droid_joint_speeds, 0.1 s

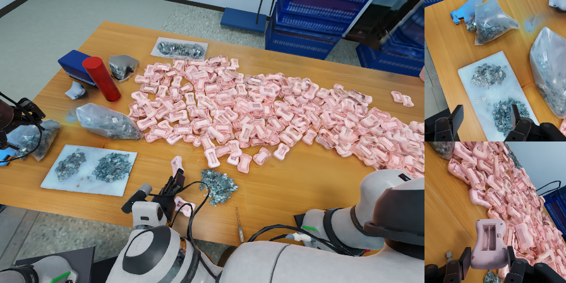R joints 104 37 -20 -107 -50 109 78, 253 52 112, 83 -31 -46, 19 -62 76, 52. L joints -79 -62 48 -151 55 92 -109, 358 418 279, 17 20 -97, 77 -64 0, 67. Camera 64 4 710, 46 -15 -88, -16 -98 9

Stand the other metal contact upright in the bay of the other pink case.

[0.04, -0.01, -0.09, 0.06, -0.04, 0.25, 0.59, 0.87, 0.00, 0.00, 0.00, 0.00, 0.00, 0.00, 0.00, 0.26]
